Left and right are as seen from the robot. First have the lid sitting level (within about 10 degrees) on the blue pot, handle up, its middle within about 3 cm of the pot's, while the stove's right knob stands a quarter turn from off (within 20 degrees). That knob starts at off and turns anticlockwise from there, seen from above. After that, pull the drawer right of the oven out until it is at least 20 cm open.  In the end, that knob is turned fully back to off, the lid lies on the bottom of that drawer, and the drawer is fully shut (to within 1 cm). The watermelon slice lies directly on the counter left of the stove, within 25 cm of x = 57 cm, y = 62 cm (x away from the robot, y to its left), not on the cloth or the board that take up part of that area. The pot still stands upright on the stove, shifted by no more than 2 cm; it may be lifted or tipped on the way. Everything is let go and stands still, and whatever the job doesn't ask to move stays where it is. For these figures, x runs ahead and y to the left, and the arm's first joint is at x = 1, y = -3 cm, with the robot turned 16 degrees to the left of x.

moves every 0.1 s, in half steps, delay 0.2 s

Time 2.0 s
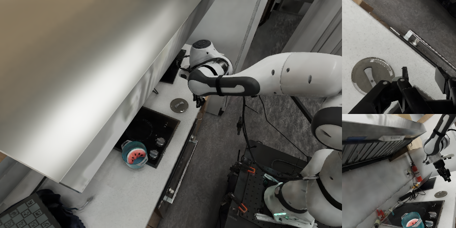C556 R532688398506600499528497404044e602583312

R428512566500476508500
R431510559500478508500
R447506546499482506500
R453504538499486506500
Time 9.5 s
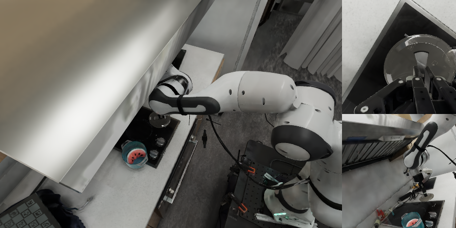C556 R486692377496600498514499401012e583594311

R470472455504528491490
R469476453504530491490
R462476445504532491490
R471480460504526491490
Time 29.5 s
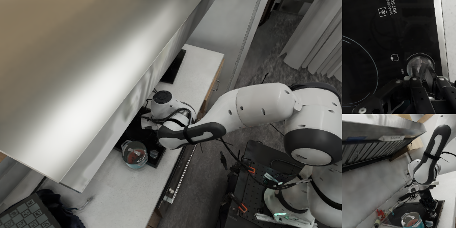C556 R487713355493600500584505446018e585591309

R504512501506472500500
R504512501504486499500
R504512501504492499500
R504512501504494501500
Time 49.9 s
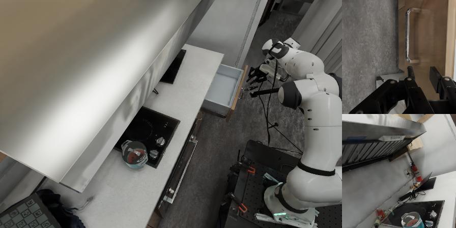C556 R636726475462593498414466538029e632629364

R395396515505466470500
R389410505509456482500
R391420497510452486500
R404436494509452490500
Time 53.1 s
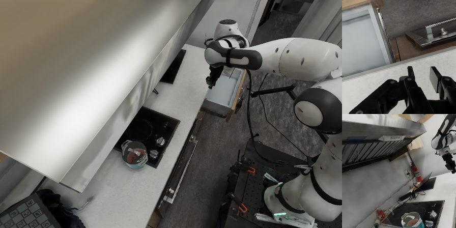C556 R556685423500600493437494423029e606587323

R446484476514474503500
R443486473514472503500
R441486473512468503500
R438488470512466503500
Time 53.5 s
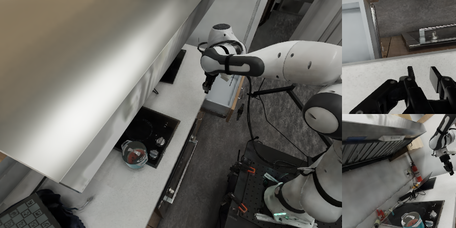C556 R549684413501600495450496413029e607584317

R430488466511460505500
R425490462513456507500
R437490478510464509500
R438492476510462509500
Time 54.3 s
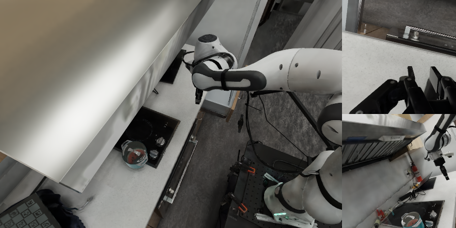C556 R534684396502600497484497401029e607581311

R436492484508466508500
R431494478508464508500
R426494475508460508500
R434494485510464509500
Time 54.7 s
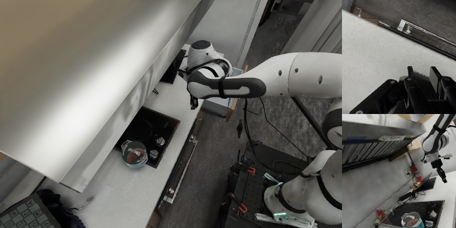C556 R526684387502600498504498400029e607581308

R427494479510462509500
R422494474508458510500
R432492483508466510500
R427494477508464510500
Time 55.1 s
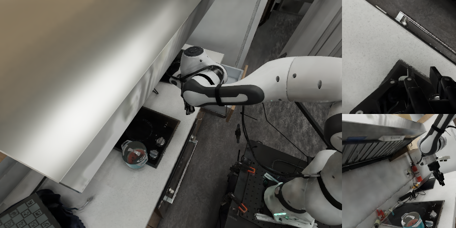C556 R520685380501600499521499402029e606581307

R422494474508460510500
R430494484508466510500
R423496478508462510500
R416498474506458510500
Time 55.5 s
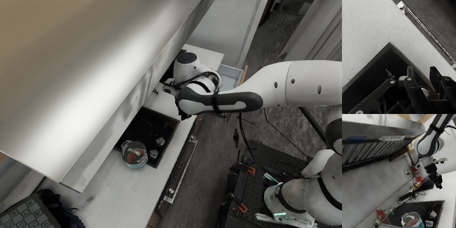C556 R512685371500600499541499409029e604581305

R424498483506466510500
R417500479506464510500
R409502477506460510500
R415502487506466510500
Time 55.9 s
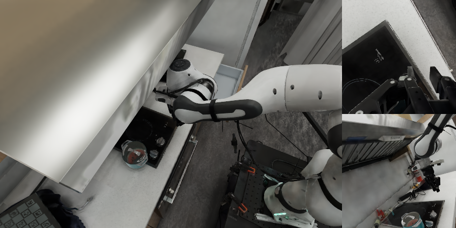C556 R506685363499600500557500418029e603581304

R409510485506460510500
R404518486506456510500
R409536493505452512500
R415548503503454511500
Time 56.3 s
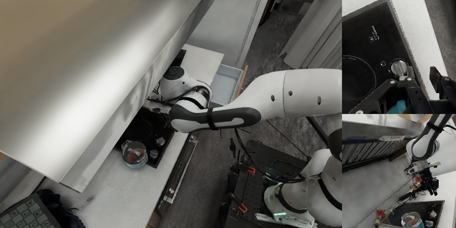C556 R500686355499600500573501432029e601581303

R426550514504460509500
R438546524504470509500
R443538529504476509500
R447530530503482511500
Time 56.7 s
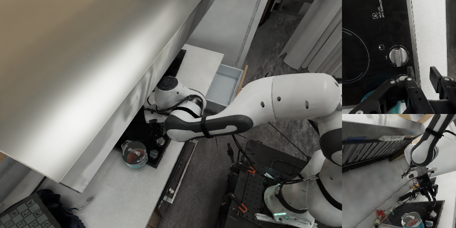C556 R495692351498600500585502447029e598583304

R449524530501486511500
R451522529501488511500
R454522527501488511500
R454522527501490511500
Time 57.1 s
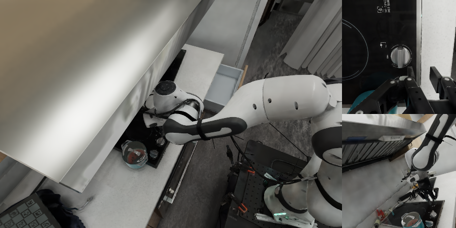C556 R494697352498600500590502456029e595584305

R456522528501490511500
R458516528501494511500
R458510528501496511500
R460506527501498511500
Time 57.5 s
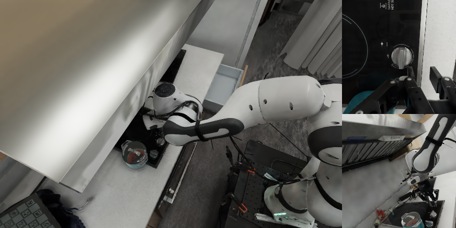C556 R493700352498600500592502460029e594585306

R460502527501500511500
R460502527501500511500
R460502527502500509500
R465502524502500509500
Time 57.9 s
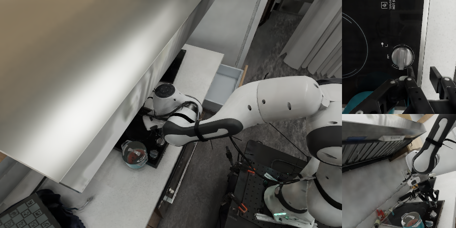C556 R492700352496600500592503461029e593586307

R471502517
R479502509
R489500503
R494498499
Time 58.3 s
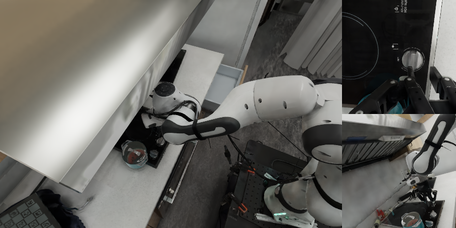C556 R489701355493600501592507461029e592587308

R499498496
R503498497
R505498495
R505498497
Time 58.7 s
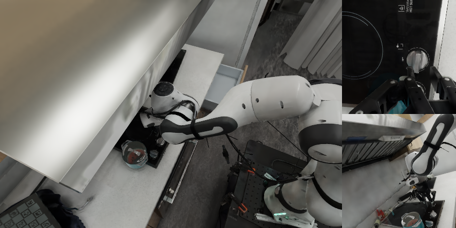C556 R487701355492600501592508461029e591587308

R505498497
R505498497
R505498497
R505498497
R505498497
R505498497
R505498497
R505498497
R507498498
R507498498
R504516499
R502530499
R500532500
R493538502
R488540505
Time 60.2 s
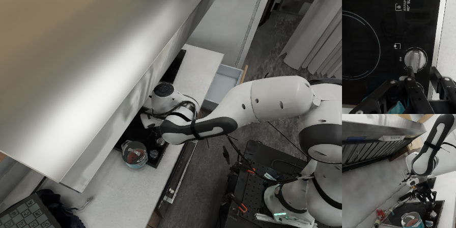C556 R489702355493600501592506461029e591587308

R484540506
R483540508
R483532508
R483530508
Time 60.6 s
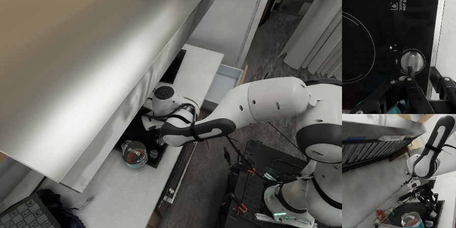C556 R489706354494600500592505461029e590588309

R483530508
R483532508
R483530508
R483524508
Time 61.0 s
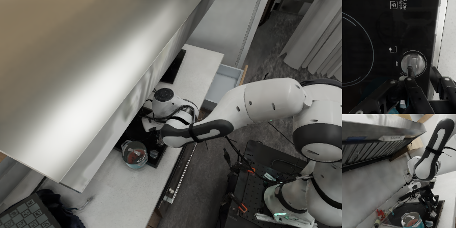C556 R489709354494600500592505461029e589589310

R483518508
R483514508
R483512508
R483512508
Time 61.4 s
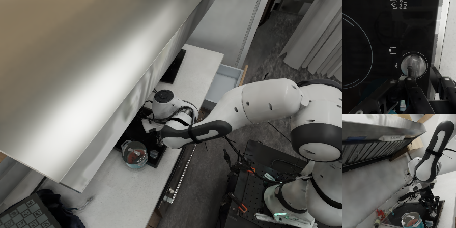C556 R489710354494600500592505461029e588590310

R488512507
R490510506
R493506504
R495500503
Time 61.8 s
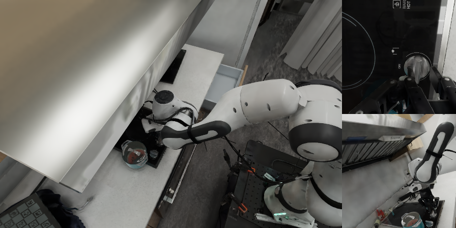C556 R488712355493600500592507461029e588590310

R497496503
R497496505
R501498504
R501500504
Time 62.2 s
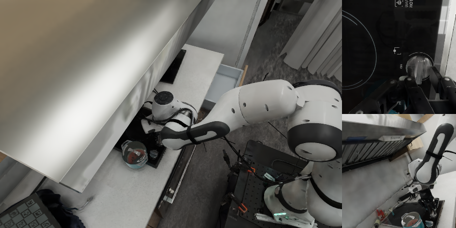C556 R487712355492600501592508461029e587591311

R504500501
hold
R502506499499500498488
R502512499499500498488
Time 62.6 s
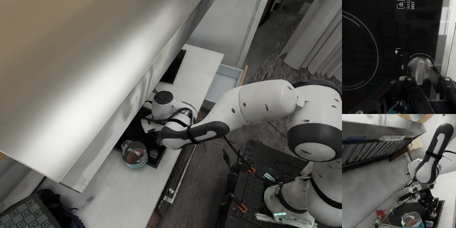C556 R487712355492600501592508462029e587591311

R502518499499500498491
R502514500
R502514500
R502514500
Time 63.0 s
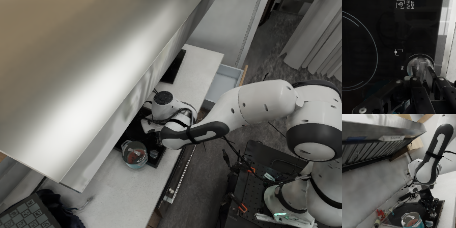C556 R487712355492600501592507462017e587591310

R502514500496540499500
R500514498494578499500
R500514498492608500500
R499514496489622501500
R499514496487628503500
R499514496487630503500
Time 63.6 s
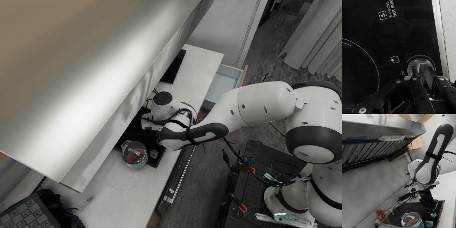C556 R487713356493600502567506426018e586591309

R499514498487632503500
R499514498489634503500
R499514498489618501500
R499514498491600502500
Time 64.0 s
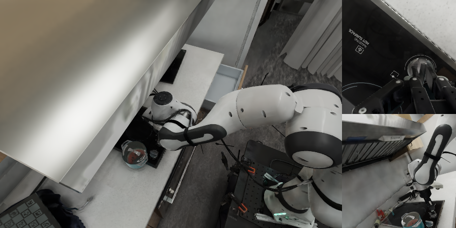C556 R487713355494600502508502400018e585591306

R499514498491578502500
R498514500493562502500
R498514500493552502500
R498514500494544500500
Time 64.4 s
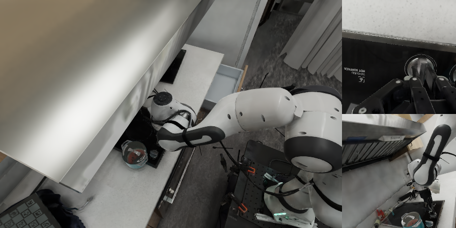C556 R487713355494600502465500406018e584591305

R500514500494540500500
R500514498496536501500
R500516498496534501500
R500516498496534501500
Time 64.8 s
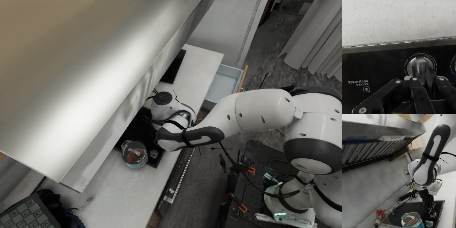C556 R487712355494600502448498415018e584591304

R500516498494530500500
R500516498494528500500
R502518499496520501500
R502518499496514501500
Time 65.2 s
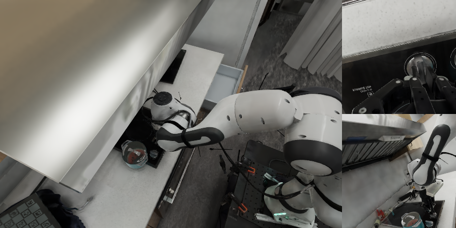C556 R487712355493600502437498422018e583591303

R502518499496510499500
R502518499496508501500
R502518499496508499500
R502518499496508499500
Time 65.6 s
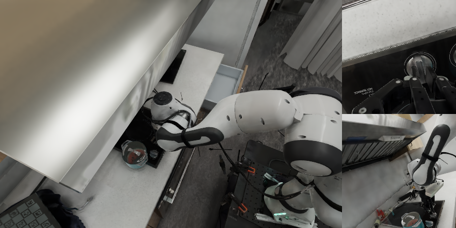C556 R487712355493600502434497425018e583591303

R502518499496506499500
R500500500500500500500
hold
hold
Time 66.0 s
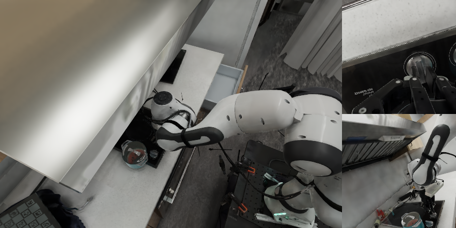C556 R486712355493600502434497425018e583591303

hold
R502476499500500500510
R504450499500500500510
R509406498500496498507
R517370492499490496500
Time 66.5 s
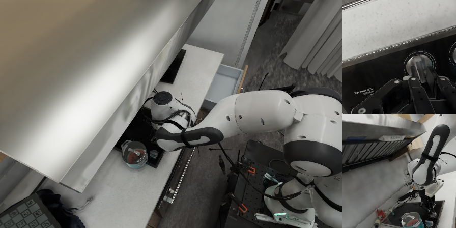C556 R486711356493600503434497425028e584591303

R504348474498482493500
R490344458496476493500
R469384445496474491500
R452428436498476491500
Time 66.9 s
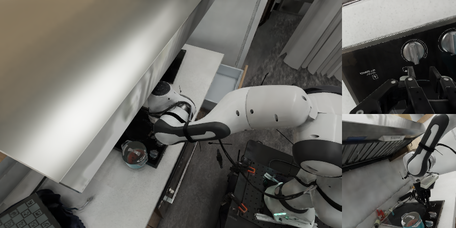C556 R484693355493600502438498422028e587588301

R440466435498478491500
R451490450498482491500
R445498457498482491500
R444496461498484491500
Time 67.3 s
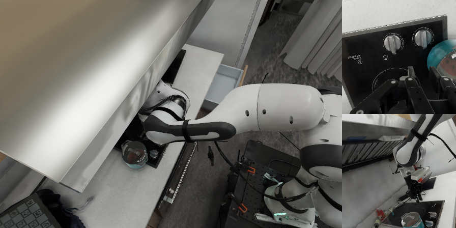C556 R475684345495600501446498416028e586588299

R441490462500484492500
R445488463500484494500
R461488474500488494500
R470488480500488494500
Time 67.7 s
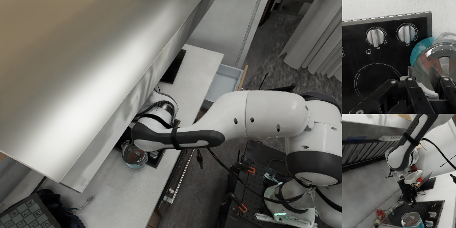C556 R467684338497600501451499413028e580593299

R477488486500490494500
R481488487500490494500
R483488487499490496500
R486490488499492496500
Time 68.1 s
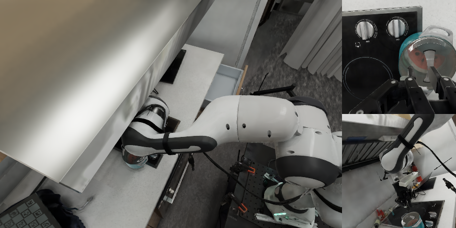C556 R462684335498600501453500412028e576596298

R488490489499492496500
R490488489497492495500
R490488489497492495500
R494488492499492496500
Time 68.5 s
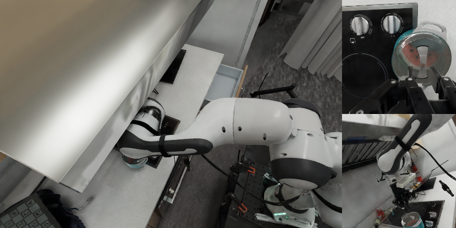C556 R459684333498600501455500411028e574598298

R498490493499494496500
R503490497499494496500
R504490499499496496500
R506490500499496496500
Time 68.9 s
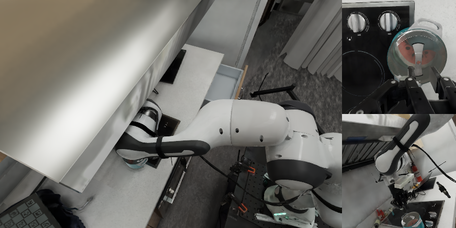C556 R457683332498600501456500410028e573599298

R508490500499496496500
R506492500
R504494501
R503498503
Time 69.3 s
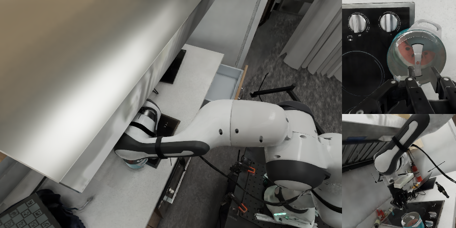C556 R458682332500600501457501410028e572600298

hold
hold
hold
hold
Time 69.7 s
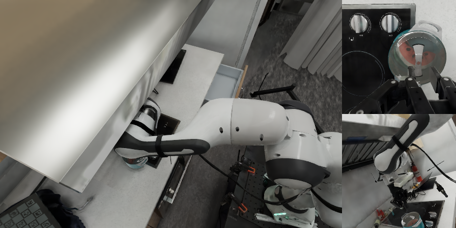C556 R458682333500600500458500409028e572600299

hold
hold
R500518500500500500513
R500532498500502500513
R500542498500502500510
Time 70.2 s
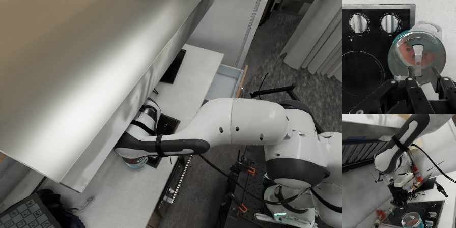C556 R458682332501600500458500409030e572600299

R499544498
R496538499
R496532499500502506500
R496526499500502506500
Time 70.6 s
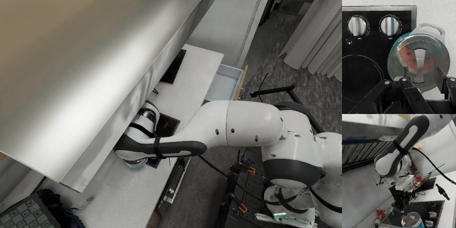C556 R459688332503600500458501409041e571601299

R496524499500502506500
R496522499500502506500
R496524499500502506500
R496518499500502506500
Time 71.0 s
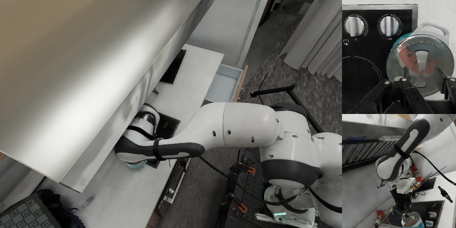C556 R459691332503600500458501409041e570602299

R497512497
R497508497
R497504497
R498504500
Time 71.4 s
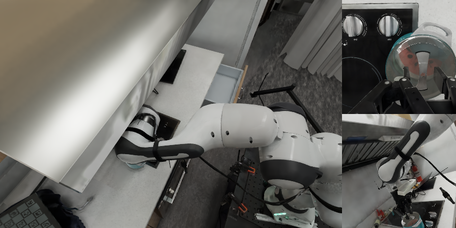C556 R458693332503600500458501409041e570602299

R498504500
hold
R503500497
R505496495
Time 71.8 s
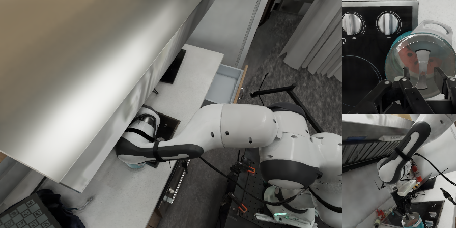C556 R458694333501600501458501409041e570602299

R505492495
R505494495
R503494495
R501498496
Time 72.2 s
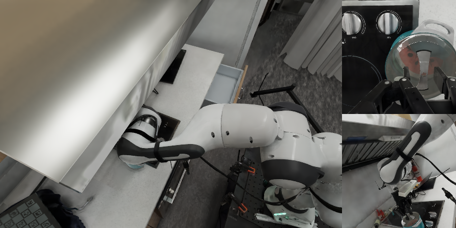C556 R458694333500600501458501409041e571602299

hold
hold
hold
hold
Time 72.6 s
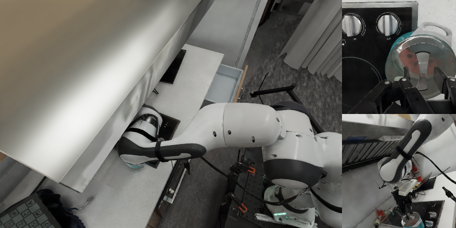C556 R458693332500600500457500410041e571601299

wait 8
R498502501500500500460
R498502501500500500460
R498502501500500500463
R498502501500500500474
R498502501500500500484
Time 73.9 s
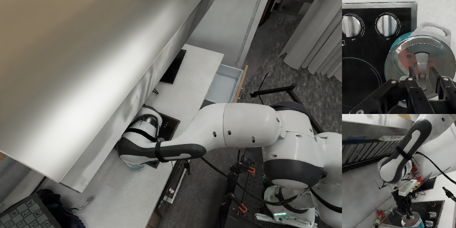C556 R458693332500600500457500410017e571601299

R498502501500500500489
R498502501500500500489
R498502501500500500489
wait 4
R498482501
R498462501
R518440517
R542426531
